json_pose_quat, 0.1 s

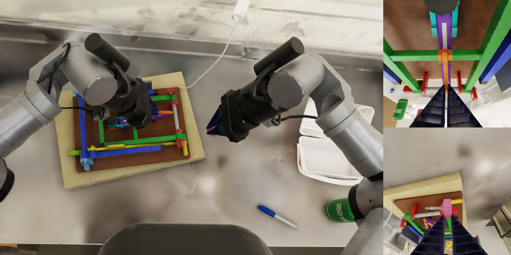R 393 -139 144, -6 35 -94, -100 -6 4, 13. L 446 0 105, 8 -45 -89, 98 17 0, 6. Camera 142 10 878, 32 -13 -94, 1 -99 14
{"right": {"position": [0.393, -0.139, 0.144], "rotation": [0.106, -0.714, 0.677, 0.143], "gripper": 0.013}, "left": {"position": [0.446, 0.000, 0.105], "rotation": [0.178, 0.625, 0.745, -0.151], "gripper": 0.006}}

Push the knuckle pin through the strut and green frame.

{"right": {"position": [0.394, -0.116, 0.144], "rotation": [0.126, -0.718, 0.666, 0.156], "gripper": 0.000}, "left": {"gripper": 0.004}}
